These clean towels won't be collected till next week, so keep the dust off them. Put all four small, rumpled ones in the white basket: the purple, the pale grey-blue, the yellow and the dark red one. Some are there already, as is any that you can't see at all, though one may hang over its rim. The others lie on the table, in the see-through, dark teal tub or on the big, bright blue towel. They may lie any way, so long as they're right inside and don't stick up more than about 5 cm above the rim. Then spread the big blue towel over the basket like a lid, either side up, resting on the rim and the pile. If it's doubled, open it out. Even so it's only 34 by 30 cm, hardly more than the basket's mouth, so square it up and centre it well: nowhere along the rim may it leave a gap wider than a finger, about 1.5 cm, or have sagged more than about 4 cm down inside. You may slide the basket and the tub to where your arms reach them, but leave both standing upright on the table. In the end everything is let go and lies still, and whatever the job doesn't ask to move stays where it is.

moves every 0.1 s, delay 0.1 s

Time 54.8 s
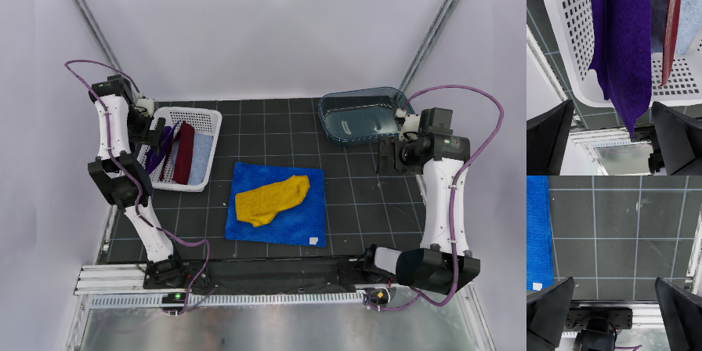C560 R592683358500586550600499501086 L401695390503599513599499483083

L498499499
L498499499
hold
hold
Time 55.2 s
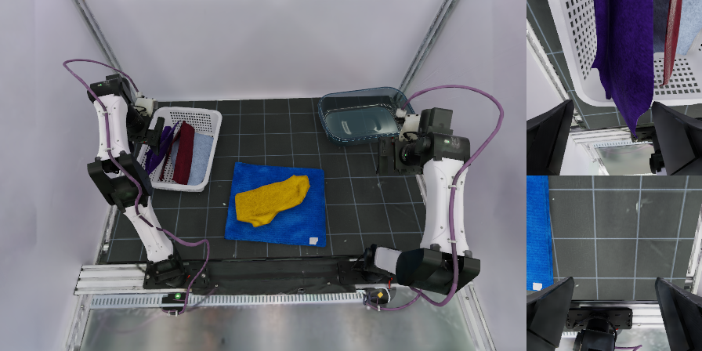C560 R592683358500586550600499501086 L401695390503599513599499483083

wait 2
L501504500499499500500
L501508500
L501519500496499500500
L502530499494499500500
L502540499492499501500
L502546501491499501500
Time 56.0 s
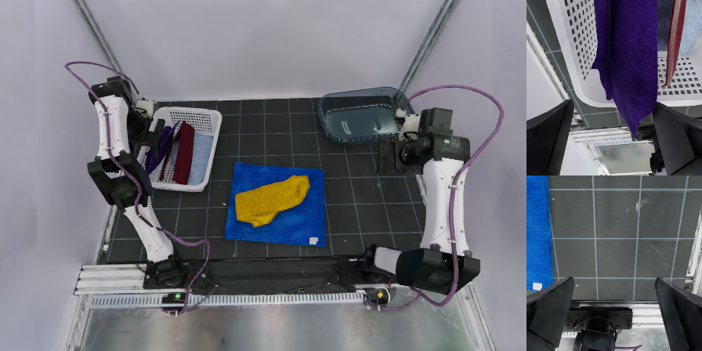C560 R592683358500586550600499501086 L400698389503600510599499483083

L502541503493499501500
L503537505494499501500
L504526504496499501500
L505518504
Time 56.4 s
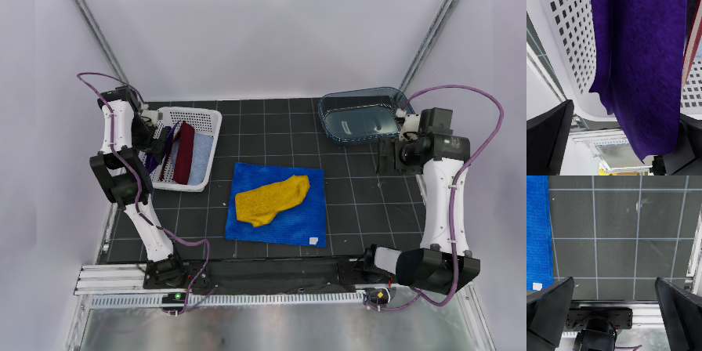C560 R592683358500586550600499501086 L399708388501600502599499483083

L506514502498499500460
L506512500498498499460
L506512500498498499460
L506512499498498499460
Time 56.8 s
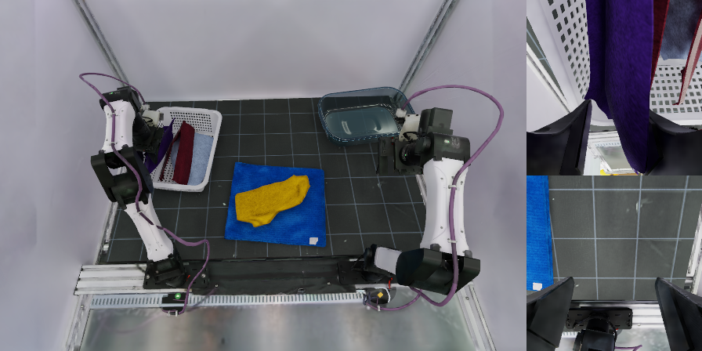C560 R592683358500586550600499501086 L399708389501600503599500483040

L506511500498499499460
L504508500499499500475
L503507500499499499489
L503507500499499499489
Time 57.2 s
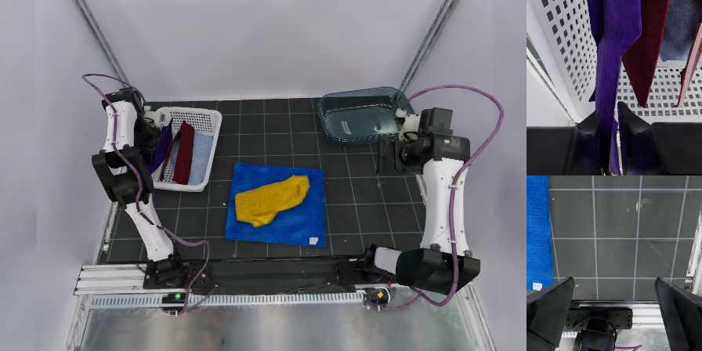C560 R592683358500586550600499501086 L400709389500600502599500483011

L503507500499499499489
L503506501501499498490
L503505503503499498490
L504505507510499497490
L504505512515499496490
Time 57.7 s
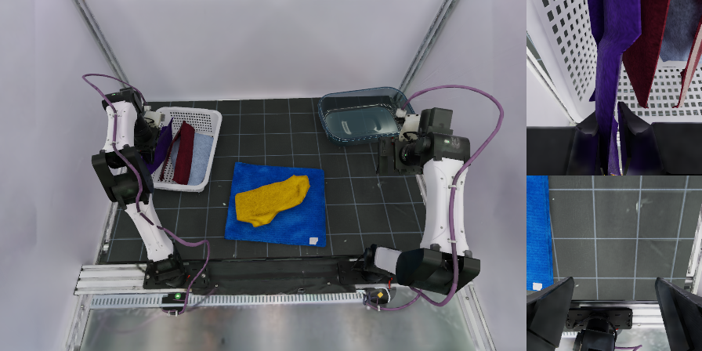C560 R592683358500586550600499501086 L400709389500600503599501483011

L505511517521499494490
L505517521523500493490
L506524524524500492490
L506531526523501491490
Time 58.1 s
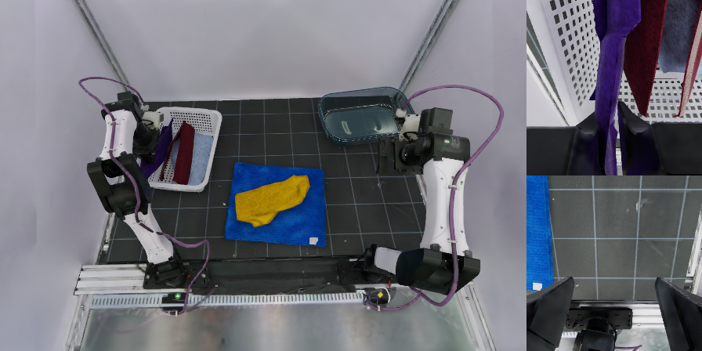C560 R592683358500586550600499501086 L400710390498598519599505484011

L505538525519502491490
L503544524516502491490
L503547523512503492490
L503550523510503493490
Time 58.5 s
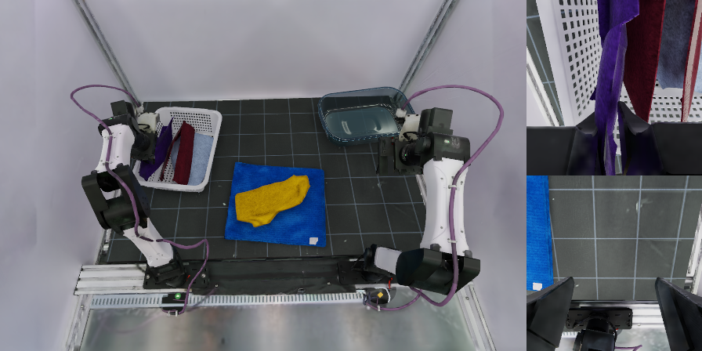C560 R592683358500586550600499501086 L400711391501592539599505487011

L504546520506503494490
L504545513501503494490
L505545505496502494490
L500500500500500500490
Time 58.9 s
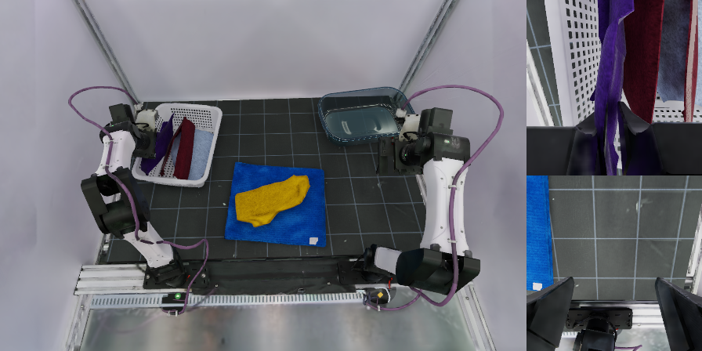C560 R592683358500586550600499501086 L400711397502587550599506486011

L500500500500500500490
L500500498
L500500498
L500500497
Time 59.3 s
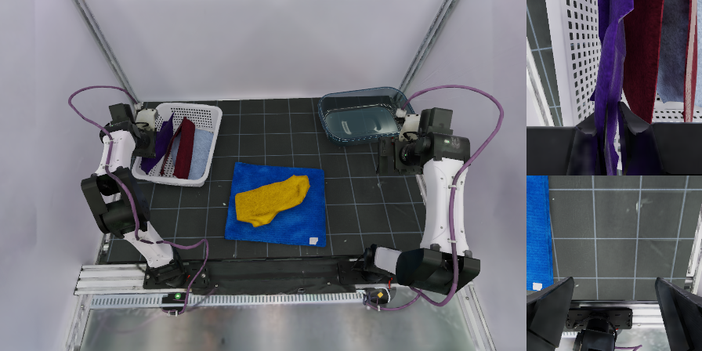C560 R592683358500586550600499501086 L399711398502586550599506486011

L500500498
L501500498
L500500498
L500500498
L500500498
L500500498
L500500497
L500500497
L500500497
L501500498
L500500497
L500500497
L500500497
L500500497
L501497498499500499539
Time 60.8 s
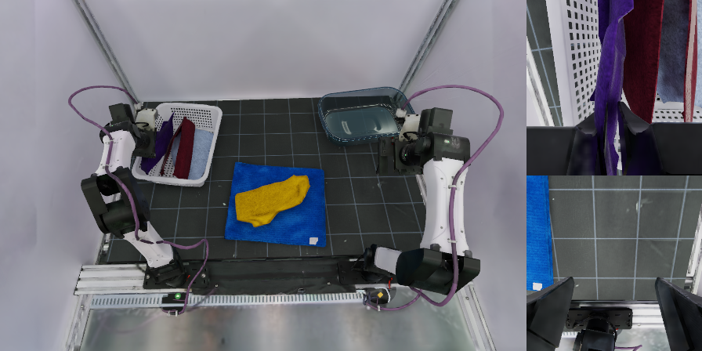C560 R592683358500586550600499501086 L399711398502586550599506486011

L501494498499500498539
L501487499498501496532
L500480501499501494500
L500477508499501494500
